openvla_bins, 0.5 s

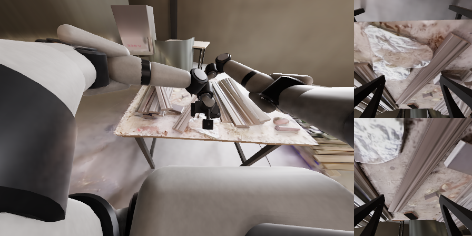R 147 -151 670, 1 48 88, -100 -6 4, 89. L 136 -7 530, 2 48 88, -100 -6 6, 89. Base. Camera 510, 0 -70 -72

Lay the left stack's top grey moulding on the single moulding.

128 128 128 128 128 128 252 128 128 128 128 128 128 253 147 131 135
